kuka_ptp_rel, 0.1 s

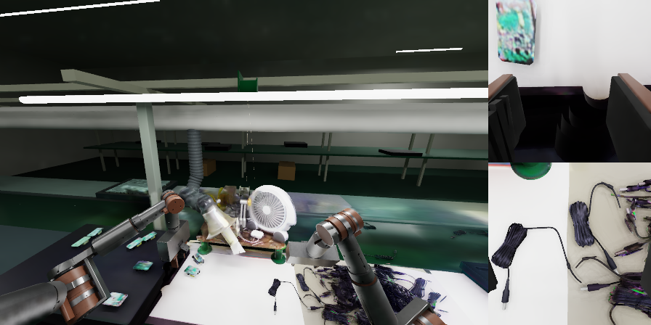R joints -49 86 74 -114 -1 125 31, 634 -214 183, 53 -6 -85, -11 -99 0, 72. L joints -144 -76 131 -76 -46 109 50, 699 281 124, -1 -3 -100, -98 19 1, 39. Torso joints 433. Base. Camera 132 2 692, 97 1 -25, 1 -100 0

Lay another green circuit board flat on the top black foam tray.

L: PTP_REL {A1 -1.30, A2 -1.08, A3 -0.43, A4 6.67, A5 -0.78, A6 -4.08, A7 6.79}
L: GRIP(52.8)
